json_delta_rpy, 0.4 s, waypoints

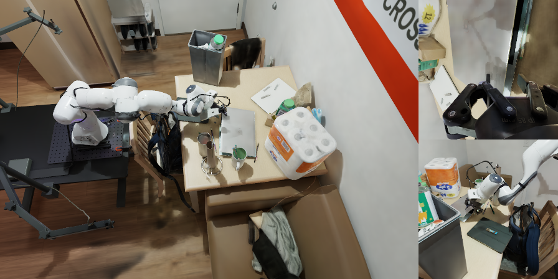R 822 28 57, 56 -8 -82, -82 10 -57, 58. Camera 608 -884 1504, 6 46 -89, 99 -13 1

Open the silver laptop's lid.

{"arm": {"position": {"x": 2.1, "y": -0.3, "z": -3.0}, "rotation": {"roll": 0.4, "pitch": -0.5, "yaw": -1.2}}}
